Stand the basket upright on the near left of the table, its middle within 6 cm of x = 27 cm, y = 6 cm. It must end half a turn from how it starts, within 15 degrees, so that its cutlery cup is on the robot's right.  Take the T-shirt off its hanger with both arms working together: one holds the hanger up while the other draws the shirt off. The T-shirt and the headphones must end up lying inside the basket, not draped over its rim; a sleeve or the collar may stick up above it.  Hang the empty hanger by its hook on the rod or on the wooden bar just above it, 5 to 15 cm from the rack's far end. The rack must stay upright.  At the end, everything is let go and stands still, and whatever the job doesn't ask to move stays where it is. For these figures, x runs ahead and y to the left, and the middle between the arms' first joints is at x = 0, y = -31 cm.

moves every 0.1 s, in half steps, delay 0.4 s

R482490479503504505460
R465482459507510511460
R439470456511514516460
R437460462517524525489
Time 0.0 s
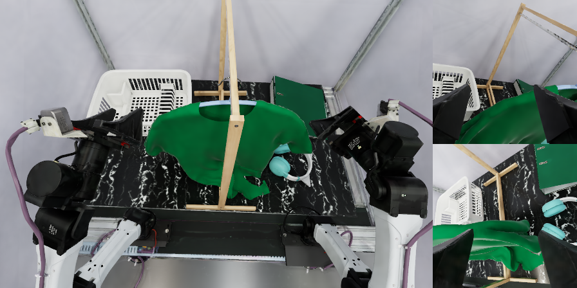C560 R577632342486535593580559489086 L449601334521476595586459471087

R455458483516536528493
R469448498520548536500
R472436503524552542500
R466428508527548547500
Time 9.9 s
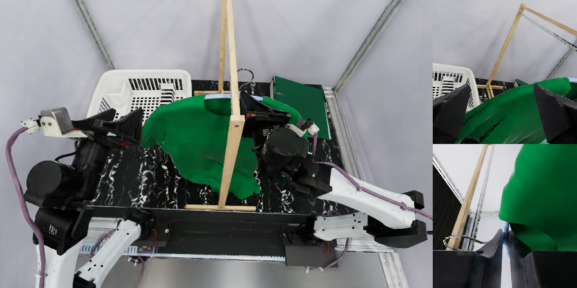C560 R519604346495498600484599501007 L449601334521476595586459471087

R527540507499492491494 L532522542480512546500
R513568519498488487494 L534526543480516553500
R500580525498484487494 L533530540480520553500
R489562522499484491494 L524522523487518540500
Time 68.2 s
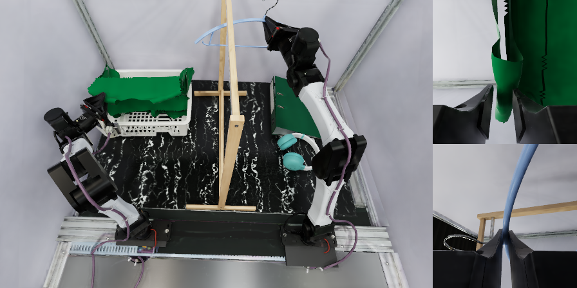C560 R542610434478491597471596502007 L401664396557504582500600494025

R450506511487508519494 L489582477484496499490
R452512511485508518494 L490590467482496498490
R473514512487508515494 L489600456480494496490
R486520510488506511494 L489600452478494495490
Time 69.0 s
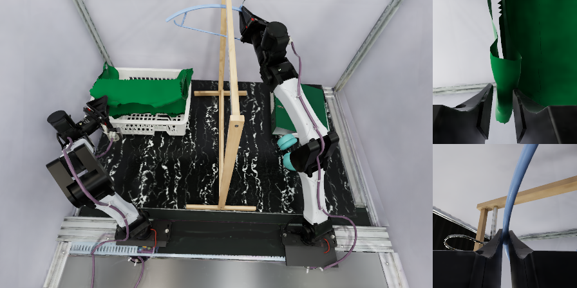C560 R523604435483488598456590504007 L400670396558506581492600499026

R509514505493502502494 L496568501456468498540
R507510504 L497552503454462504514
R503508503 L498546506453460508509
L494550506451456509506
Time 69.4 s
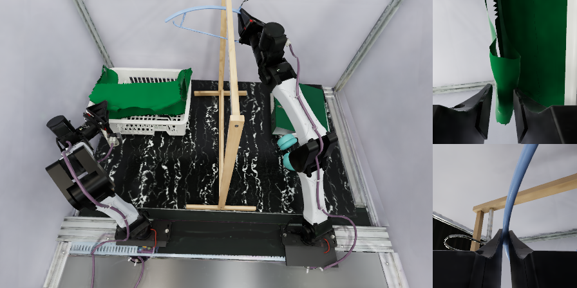C560 R523606436484490598455590501007 L399674393556509582491599496045

L485554506448454510500
L479550506446454510500
L476542503446456510500
R501496498 L473538497444456509500
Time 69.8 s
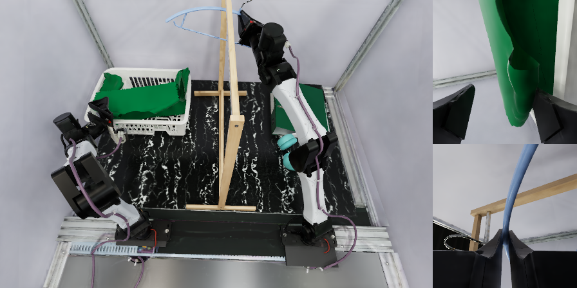C560 R523608436485493599455589499007 L401676394543523587489597480075

R501496498 L475542492441460508500
L477544486437462504500
R501496498 L476548484435464504500
L477562482432464501500
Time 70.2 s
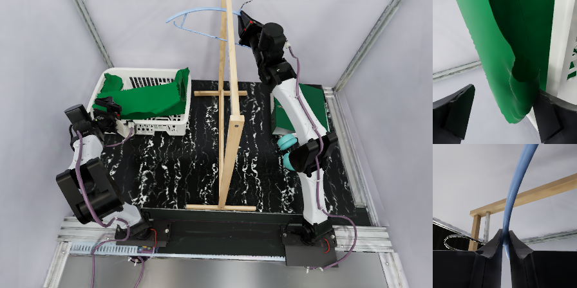C560 R523608436485494599455589499007 L401679396526542587488591459075

L479574474429466499500
L483574469427466499500
L486556447437474500500
L489542431449480500500
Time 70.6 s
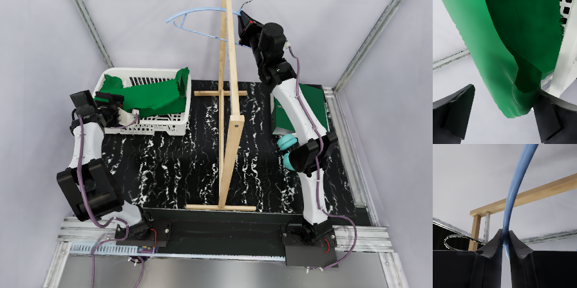C560 R523608436485494599455589499007 L400677398510559580491580441075

L492536422458488499500
L494524429467492497500
L497508440475494498500
L497500451481496500500
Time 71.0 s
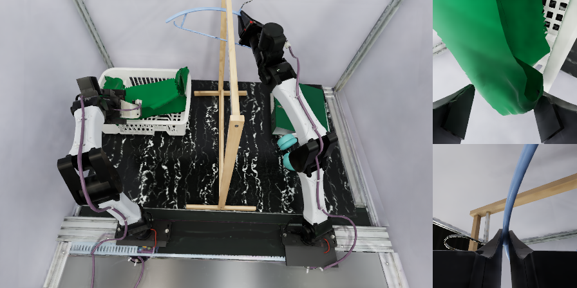C560 R523608436485494599455589499007 L398680397501577564498564423075

L495500458483496501500
L492502461485496499500
R501496498 L491504463485498499500
R501496498 L491502463485498499500
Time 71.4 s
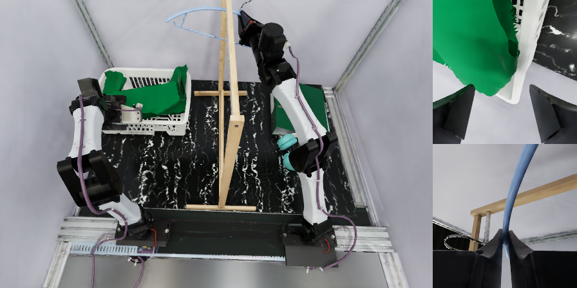C560 R523608436485493599455589499007 L399682389500584555501555416075

R501496498 L490504465487498500500
R501496498 L490506472487498500500
R501496498 L491508478489498501500
R501496498 L490512480489498501500
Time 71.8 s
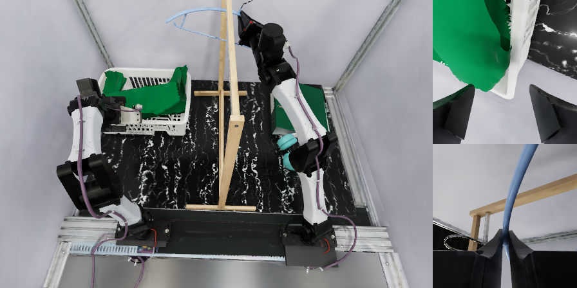C560 R523608436485494599455589499007 L400681386500585553501553415075

R501496498 L489512482489498501500
R501496498 L489512482489498501500
R501496498 L491512484489500501500
R501496498 L495508490491500501500
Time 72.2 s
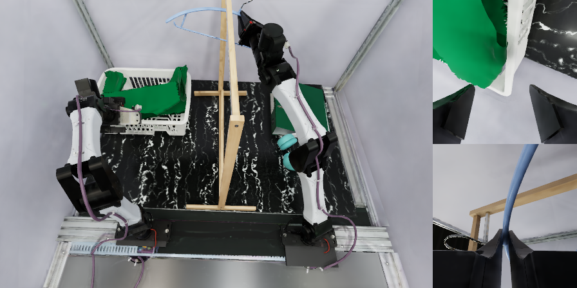C560 R523608436485494599455589499007 L400680384500585552502552415075

R501496498 L497506497
R501496498 L499506502
R501496498 L501508503
R501496498 L501510504
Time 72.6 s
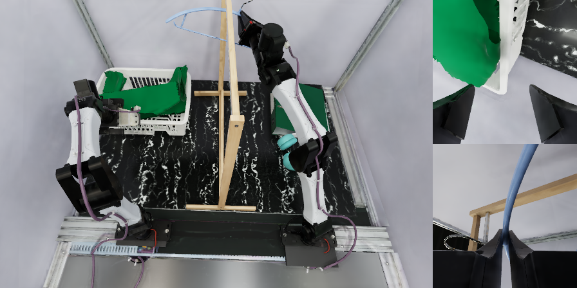C560 R523608436485493599455589499007 L399681382499587550502550413075

R501496498 L501508504
L501504504
hold
hold
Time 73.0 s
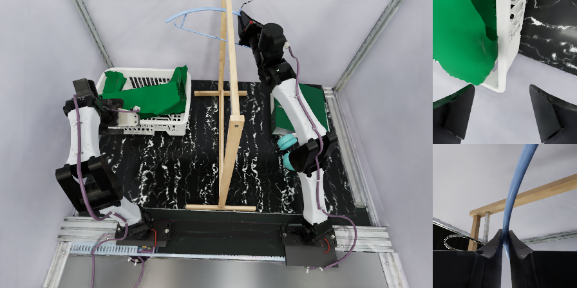C560 R523608436485493599455589499007 L398681381498588548502548412075

hold
hold
hold
hold
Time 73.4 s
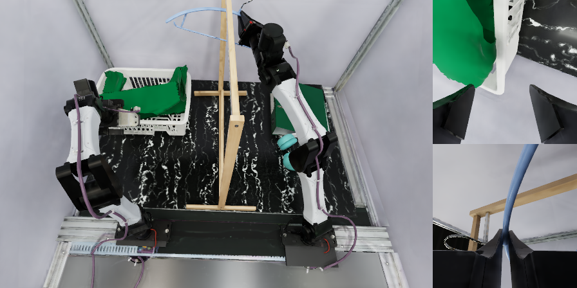C560 R523608436485493599455589499007 L398682382499588547502547412075

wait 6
R490488499508500503494 L501498498500490494472
R480480497516500503494 L501496496499480489472
R468480496516500503494 L503496492497464482479
R457486496514500503494 L504500487495454477500
R444506496506500500494 L506504481492446472500
R434524501 L509506478490442472500
R432556513495500496494 L514506477490440472500
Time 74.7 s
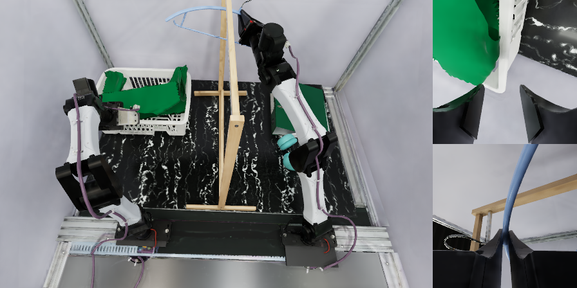C560 R523606436485490598454589502007 L398680382498587549506549413048

R436576521492502493494 L514504477490440472500
R445580526493504483494 L515504475490438472500
R456572523496506475494 L515504475490438472500
R470568526498508461494 L515504475492438472500
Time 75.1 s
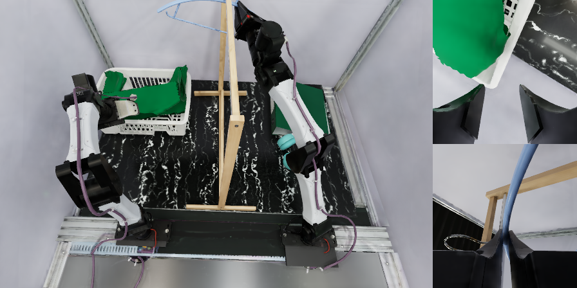C560 R518598431485482597451587509007 L398678382496588548530547417048

R478570528499506453494 L519504475492438472500
R480572527497506444494 L519504475492438472500
R486572529496504442494 L520502477492436472500
R487568525497502446494 L521502480494436475500
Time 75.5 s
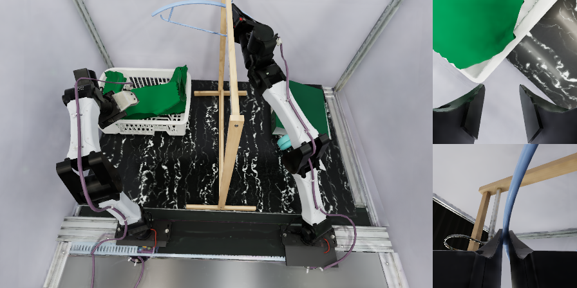C560 R515599431487481597455589511007 L399677381494589546556541428048

R489558520496500454494 L521500480494436475500
R488552517494500466494 L523500480494436475500
R490536511497498478494 L523498482494436475500
R491526508496498486528 L522500484495436477500
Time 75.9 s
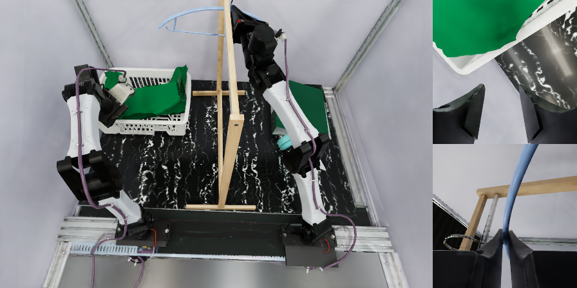C560 R516602432489480597474595516007 L401676379492590543577533445048

R489524507497496491528 L524502485495436477500
R489524507496496494526 L523504487497436478500
R490524505496496494500 L523504489497436478500
R497524478496496494500 L520508490497436478500
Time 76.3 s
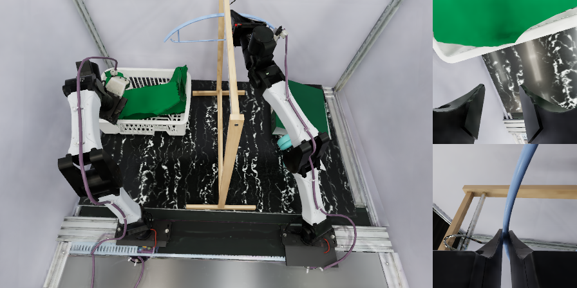C560 R515606434487482598488598516008 L404674379491591541592524469048

R503526448495498496500 L521510492497436478500
R510516419 L521512494498440480500
R521482398504500501500 L521512494497442482500
R513484411 L516512495498452487500
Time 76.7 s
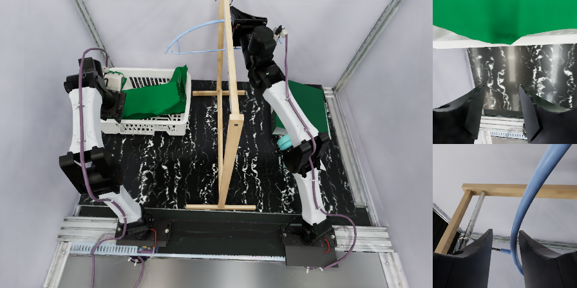C560 R515606434486483598490598516034 L407674378489592538599514495048

R518506426504500495500 L514512496498454487500
R530524436502498488500 L511514497499454489500
R537544445497498482500 L511516499499456489500
R549548455497496478500 L513518500499456489500
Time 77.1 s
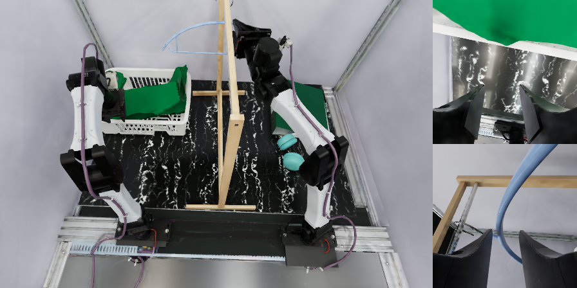C560 R518610423484487598492599512036 L410675378488593536598505521048

R556544466498494474500 L512520502499456489500
R559550473496492469500 L510522501497456489500
R558562477494490466500 L509524503497454491500
R551568475491488463500 L509526503497454491500
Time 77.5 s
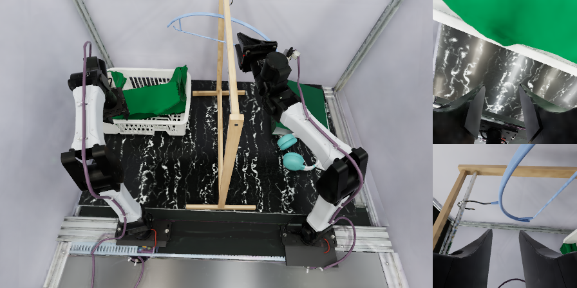C560 R522614412481489598498599511036 L412675379486593535592499539048

R546576475489486463500 L509524503499456491500
R546578475489486463500 L509522503499456491500
R549584474488486460500 L508524503499454491500
R546588475485486461500 L507526504499456491500
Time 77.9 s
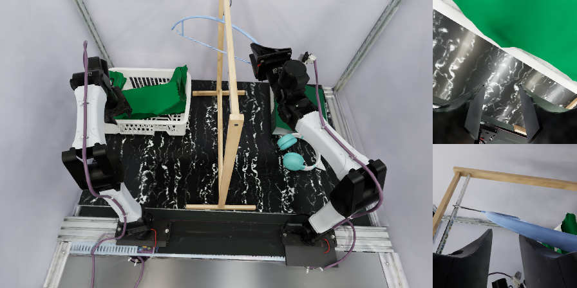C560 R533620407479493597511599510036 L413676380485593533583493555048

R549590474485486461500 L507528504499454491500
R551590475484486461500 L505528504499454491500
R549590474484486461500 L505530504500456494500
R551590473484486461500 L504530506500454494500
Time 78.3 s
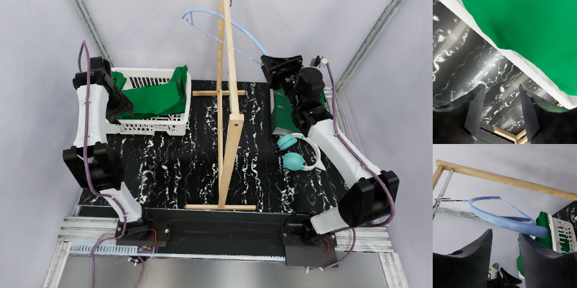C560 R543628403474499597527596508036 L415677382484593532571488569048

R549592472484484461500 L504530508500454494500
R549594472484484461500 L503526509502456494500
R552594471484486461500 L501526511502454494500
R552594469484486461500 L499528510502454494500
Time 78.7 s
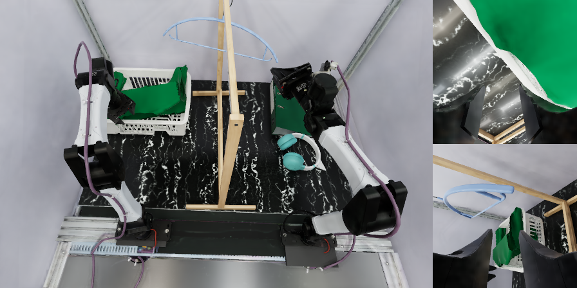C560 R553637399471508595543590506036 L416678383483594531556484581048

R551592468483486463500 L499528510502454494500
R554592470483486463500 L497530508502456494500
R554592470483486463500 L497530508502456494500
R552594469482486465500 L497530508501456496500
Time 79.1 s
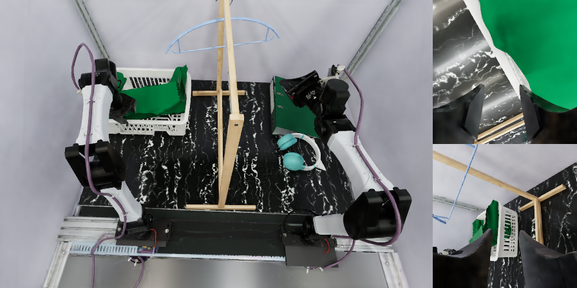C560 R563646396469517593558581505036 L418679384481594530539479590048

R555594468483486463500 L496526507501462498500
R556594466483484463500 L496526505499466497500
R554590465482484465500 L495526503498470499500
R556590464482484465500 L494524500497478501500
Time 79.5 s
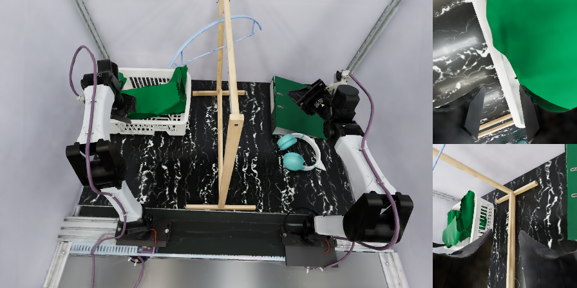C560 R573655392469526591571570504035 L418680386480594529521475595048

R554592463482484465500 L493522496497486503500
R554592465482486465500 L494522494494490504500
R554596463480486464500 L492522493494494504500
R556596464480486466500 L492520491494494504500
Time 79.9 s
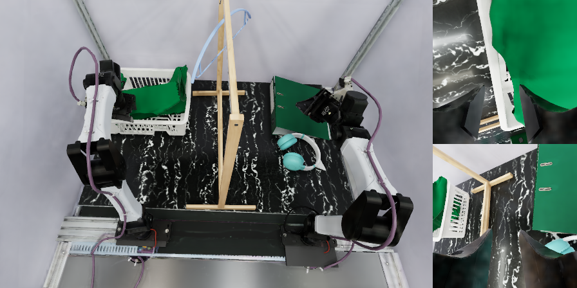C560 R583665388471536589582557504035 L419681388479594528507473596048

R556596466479486468500 L494520494494496504500
R558602465479486468500 L497512497
R556606466477486467500 L498506499
R554610465477486469500
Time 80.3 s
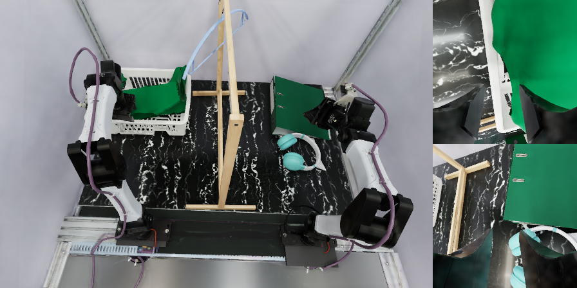C560 R592673384474544586591541506035 L418682388478594527503473596048

R553606467476486471500
R548598470479488474500
R541588472480490479500
R532582473480490483500
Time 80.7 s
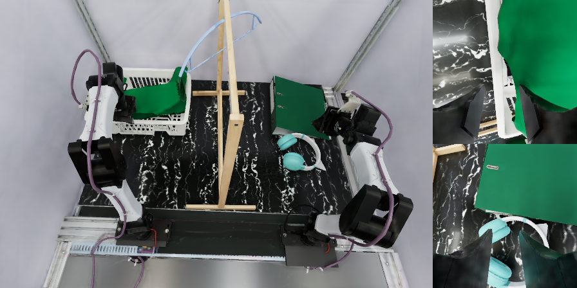C560 R602681380480550584597524509035 L418684387476594525502475597048

R526570479482492485500
R521566482482494490500
R516562482484496492500
R515560482482500496500
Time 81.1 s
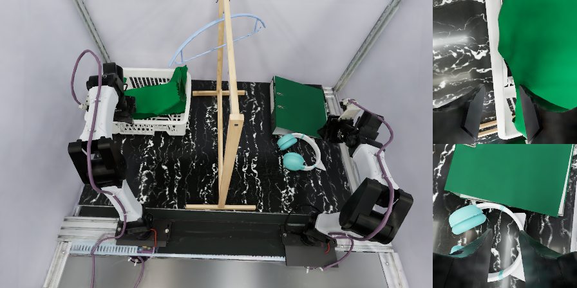C560 R610690377484557581599510513035 L418684387475594525502475597048

R515558482482500496500
R514556484484502497500
R515558482484500497500
R512556483484502499500
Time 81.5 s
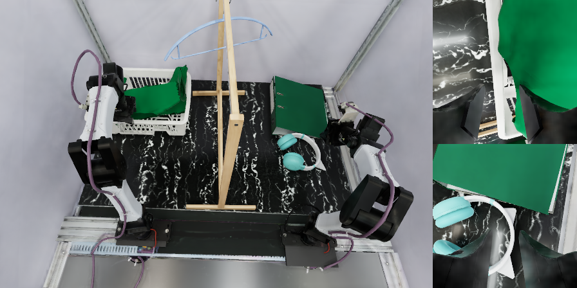C560 R613693376485559580599503516035 L418684387475594525502475597048

R508550488485502499500
R505544491487502502500
R501542490488502504500
R501540490488504504500
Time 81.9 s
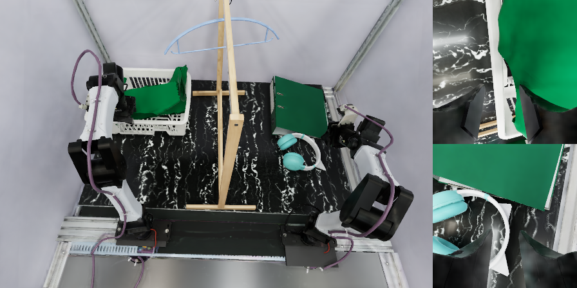C560 R615696375487561578598499517035 L418684387475594525502475597048

R499540491487504506500
R501536492488504504500
R500522494492502504500
R499510496
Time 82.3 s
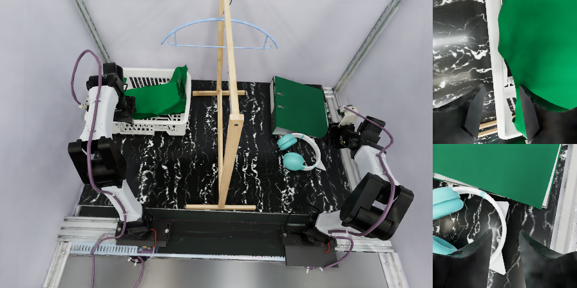C560 R616697374487561578598498518035 L418684387475594525502475597048

hold
hold
hold
hold
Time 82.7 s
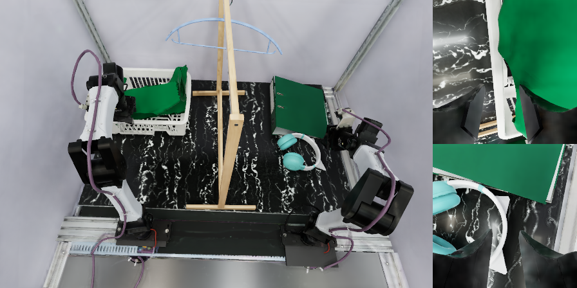C560 R617701373487565575599500517035 L418684387475594525502475597048

hold
hold
hold
hold
